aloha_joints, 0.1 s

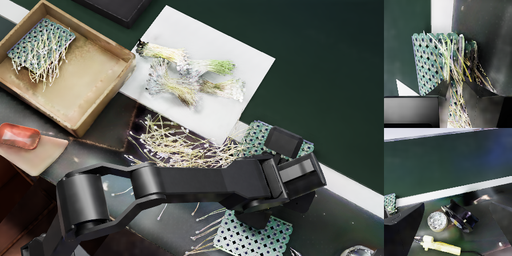R joints 0 69 73 -43 1 0, 354 -232 284, 78 -1 -63, -1 -100 1, 86. L joints -31 114 75 -25 -24 47, 424 59 43, 55 15 -82, -78 -25 -57, 10. Camera 76 -55 975, 30 28 -91, 69 -73 0
[-0.539, 1.987, 1.305, -0.441, -0.426, 0.823, 0.12, 0.002, 1.208, 1.277, -0.747, 0.012, 0.001, 1.00]

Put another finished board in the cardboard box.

[-0.537, 1.967, 1.332, -0.491, -0.428, 0.827, 0.00, 0.002, 1.208, 1.277, -0.747, 0.012, 0.001, 1.00]
